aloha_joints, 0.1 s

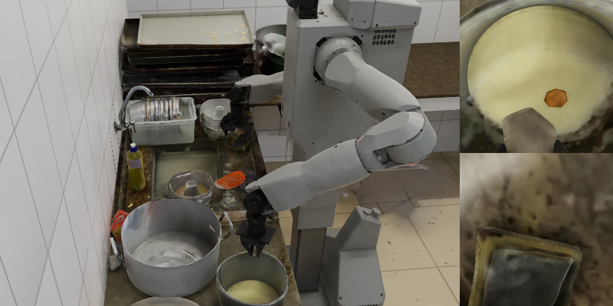R joints 26 -36 5 127 64 -50 94, 287 -281 81, 1 2 -100, 90 -44 0, 89. L joints 37 101 -72 -115 -14 -11 54, 327 534 182, 0 0 -100, -86 51 0, 21. Camera 522 1645 1315, -9 -82 -56, -99 11 0
[0.649, 1.769, -1.250, -2.004, -0.249, -0.192, 0.949, 0.23, 0.448, -0.621, 0.084, 2.213, 1.113, -0.867, 1.637, 0.99]

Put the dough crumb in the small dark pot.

[0.650, 1.777, -1.248, -1.973, -0.250, -0.227, 0.942, 0.15, 0.451, -0.616, 0.087, 2.201, 1.112, -0.862, 1.626, 1.00]
